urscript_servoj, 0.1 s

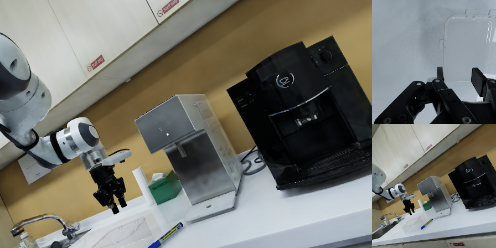R joints 14 28 14 -88 -7 115 -64, 619 302 140, 0 0 -100, -100 -6 0, 44. Camera 31 -296 272, 93 36 3, 33 -82 -46
servoj([0.2518, 0.4832, 0.2494, -1.5336, -0.1223, 2.0087, -1.1121])
rq_move(128)

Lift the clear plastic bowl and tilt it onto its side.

servoj([0.2585, 0.5332, 0.2465, -1.5198, -0.1349, 2.0445, -1.1029])
rq_move(129)
